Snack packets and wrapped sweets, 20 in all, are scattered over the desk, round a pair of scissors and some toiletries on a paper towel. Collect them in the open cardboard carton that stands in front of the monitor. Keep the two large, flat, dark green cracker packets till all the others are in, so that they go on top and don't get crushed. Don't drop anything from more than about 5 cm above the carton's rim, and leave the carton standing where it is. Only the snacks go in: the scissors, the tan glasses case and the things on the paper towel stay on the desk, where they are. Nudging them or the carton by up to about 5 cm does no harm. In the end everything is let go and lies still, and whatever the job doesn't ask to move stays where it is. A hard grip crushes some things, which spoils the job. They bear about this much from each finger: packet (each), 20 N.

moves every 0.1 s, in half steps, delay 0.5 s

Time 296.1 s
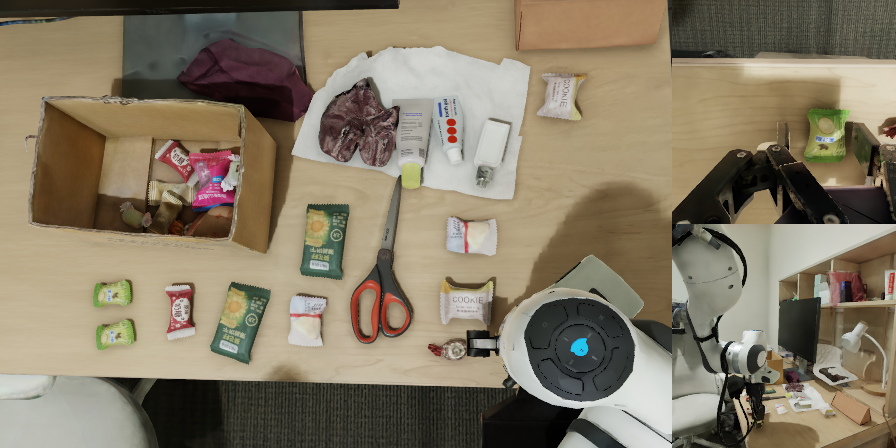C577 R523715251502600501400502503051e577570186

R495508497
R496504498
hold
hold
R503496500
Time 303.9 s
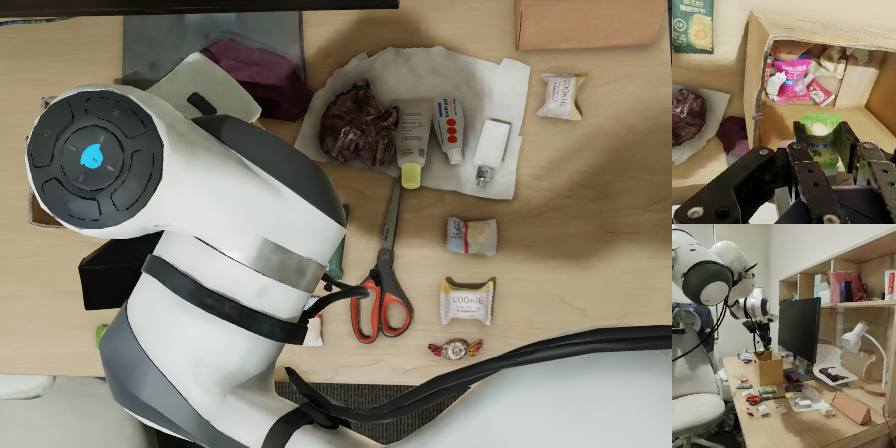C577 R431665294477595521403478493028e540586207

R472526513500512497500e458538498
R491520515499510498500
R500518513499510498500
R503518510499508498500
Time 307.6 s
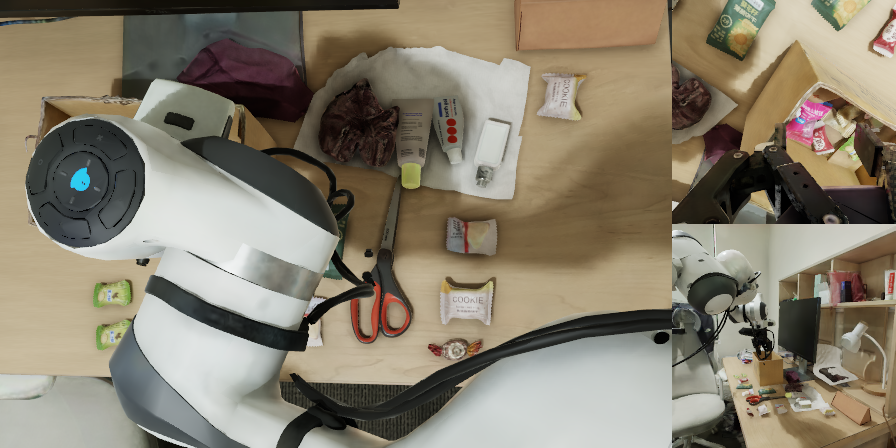C577 R445674286488598514413497450054e549587208

R570514456499456493500
R574520458501452492500
R565518463501456492500
R568520463501454492500
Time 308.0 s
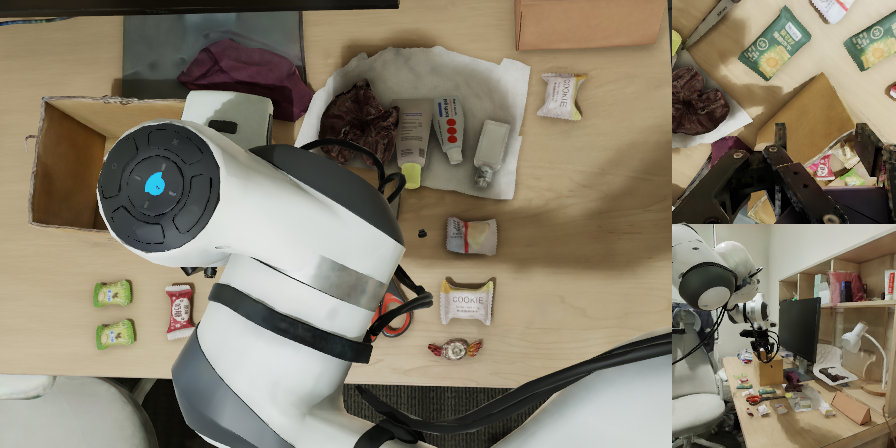C577 R456676282490599511425500434054e558585206

R568522463501452494500
R558518466501456494500
R562522465499456496500
R564524464499452496500
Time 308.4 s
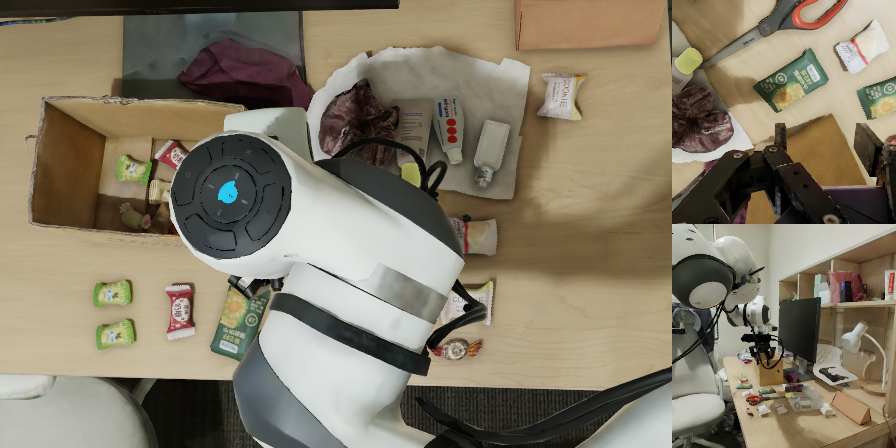C577 R468682278493600507440502420054e566584204

R553520467499456498500
R555522466497454500500
R556526465497452500500
R546520468497456503500
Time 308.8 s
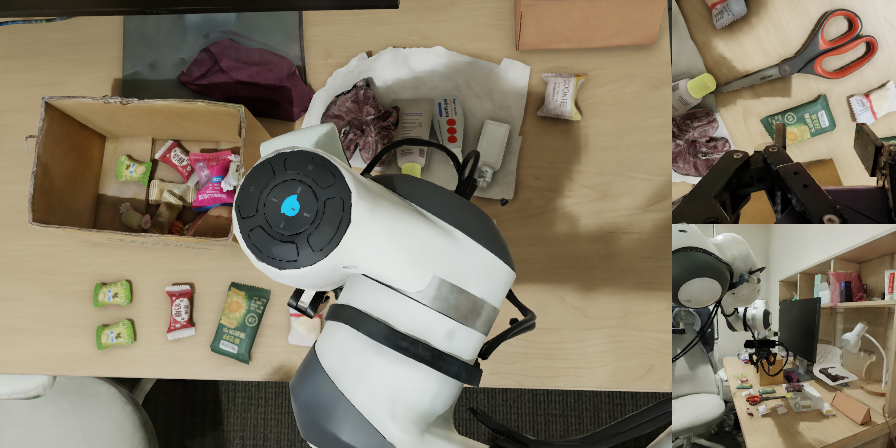C577 R479687274498600505456503410054e572584202

R550524467497458503500
R549524468497458503500
R547522470497460503500
R528510477498470504500
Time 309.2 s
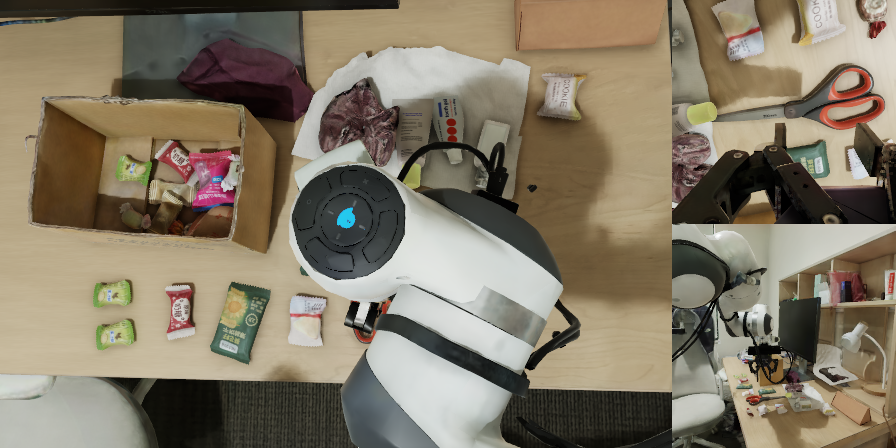C577 R488693271501600502471503404054e577585201

R522508480501480507500
R517506483502486506500
R516506485502488506500
R513504484503490507500
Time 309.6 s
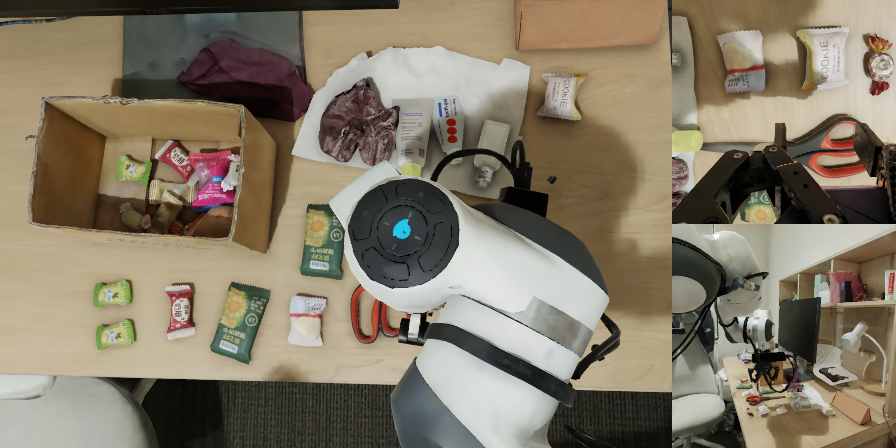C577 R498698268503600500488500401054e582586199

R508502488503490507500
R500498490505490509500
R497498493505490509500
R495498494505490509500
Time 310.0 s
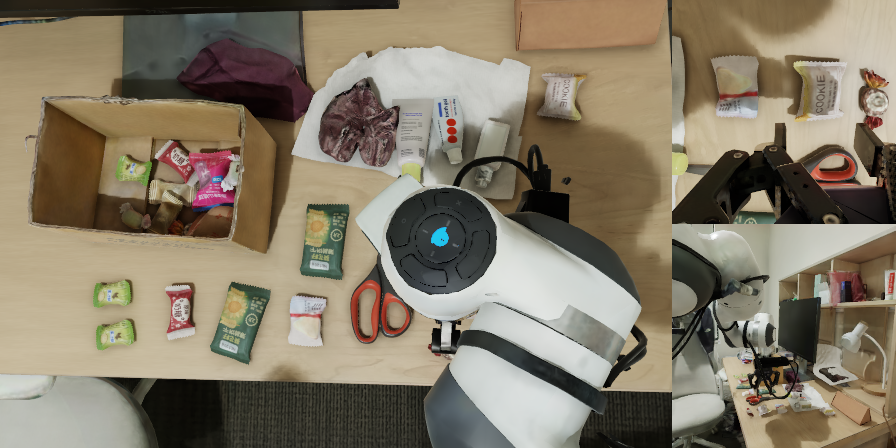C577 R504701266504600498492499400054e586587197

R495500494506490511500
R497500493504492512500
R493498495504492512500
R487494497504492512500
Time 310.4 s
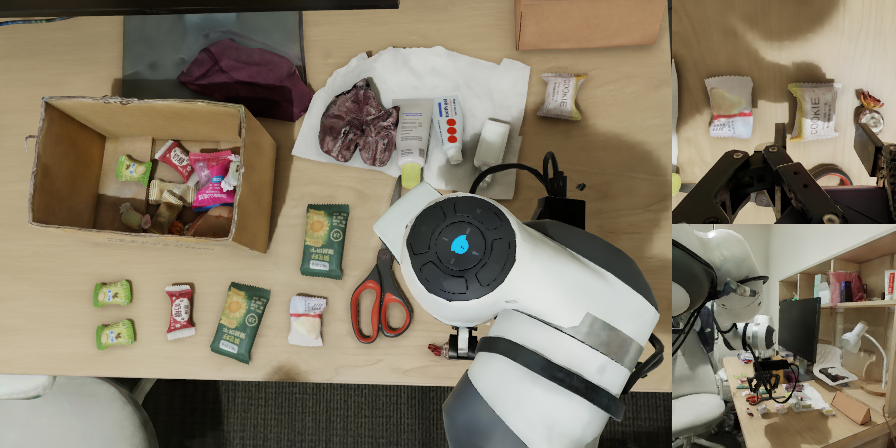C577 R507703264505600498493498400054e588587196

R483490498506490511500
R479490499506490511500
R479490499506490511500
R479488499506490511500
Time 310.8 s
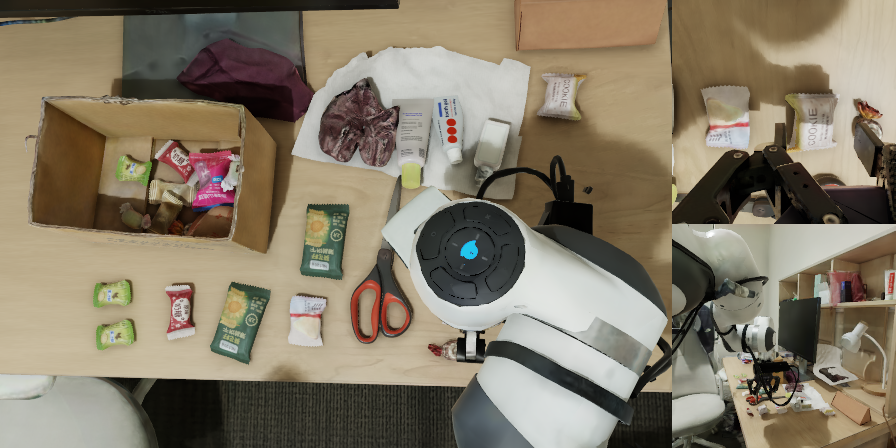C577 R509704264505600497492498400054e589587196

R484490500505492509500
R492490499502496506500
R497490500
R499492498
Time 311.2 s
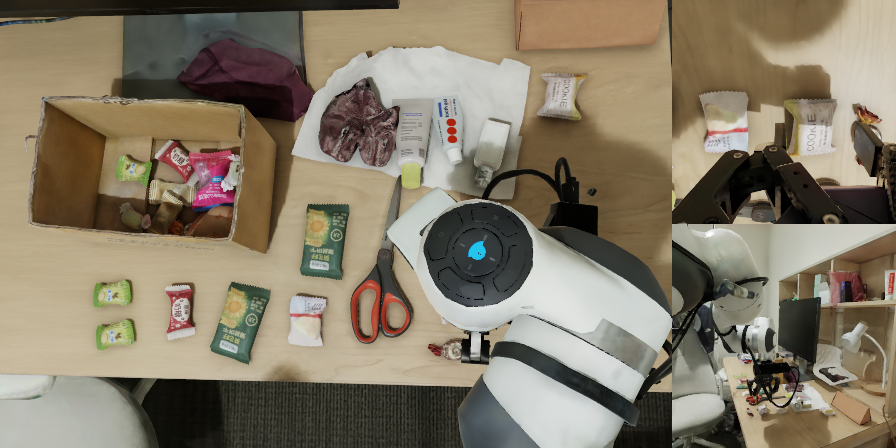C577 R509705264504600498493498400054e589587195

R499496498
hold
hold
hold
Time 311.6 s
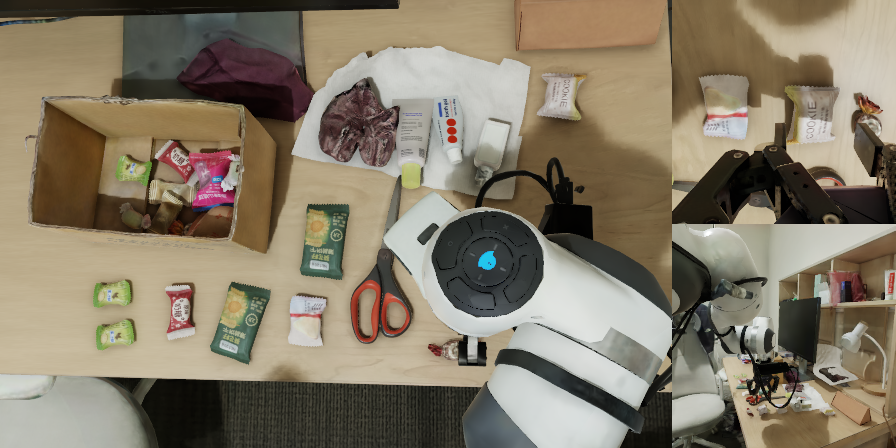C577 R507704264500600500496500400054e590587195

hold
R498520504502502499500
R498538507
R496544508
R495550507
R491548508
R489544509
R490540510
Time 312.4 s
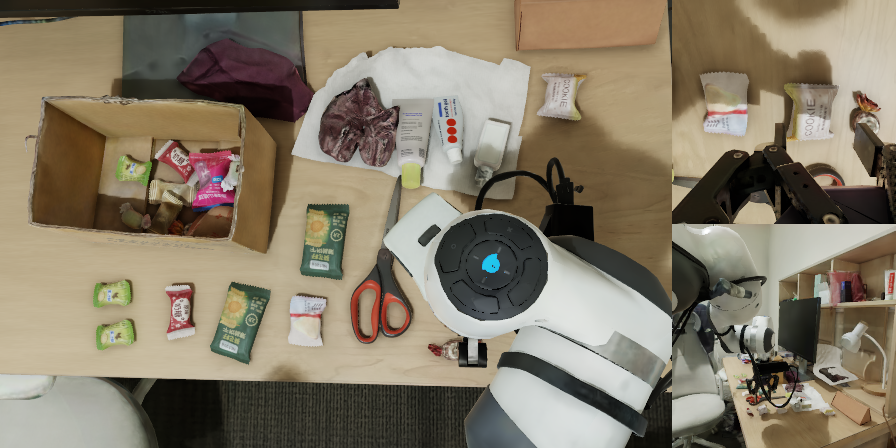C577 R507704263500600500497500400054e590588195

R489536512501506502500
R490532513501506502500
R490530513501506502500
R492530512
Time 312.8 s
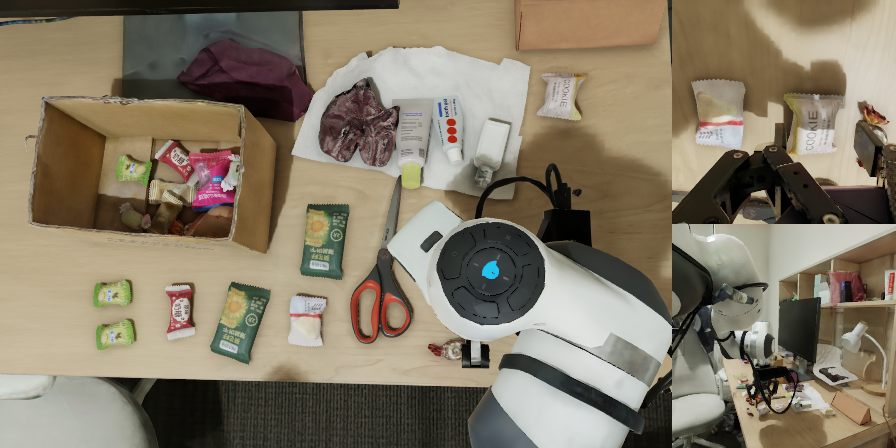C577 R508710263500600500498500400054e590589196

R492528509
R492524506
R491520508
R491518508
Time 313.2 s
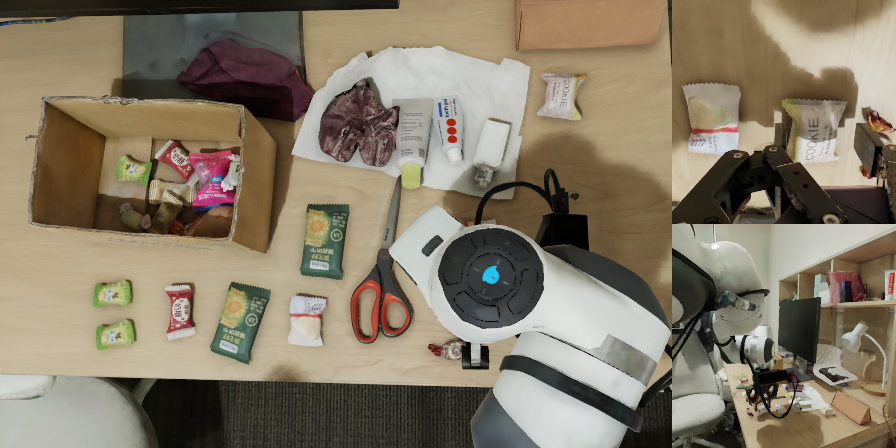C577 R508713263500600500498500400054e590590197

R491516508
R491516508
R491516508
R491514508
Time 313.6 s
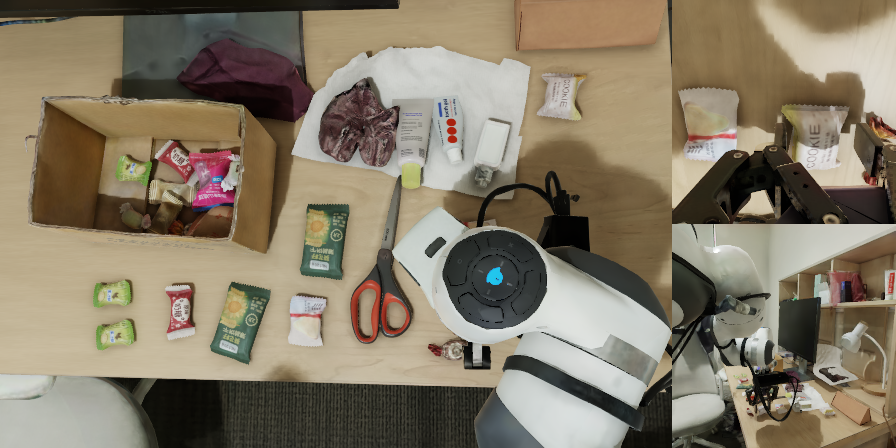C577 R508714263500600500498500400054e590591198

R492510506
R495506507
R498502504
hold
R503498500
